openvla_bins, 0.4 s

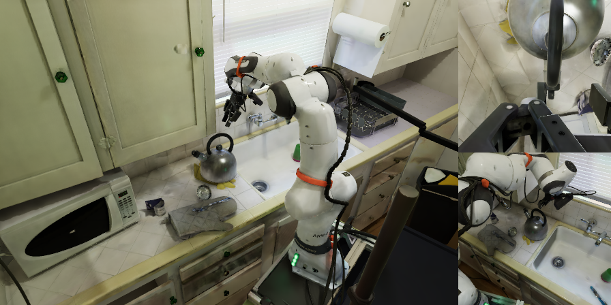R -14 -146 1508, -41 81 42, 33 56 -76, 47. Camera 1105, 0 -79 -61

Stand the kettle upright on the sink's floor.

114 158 145 128 124 125 134
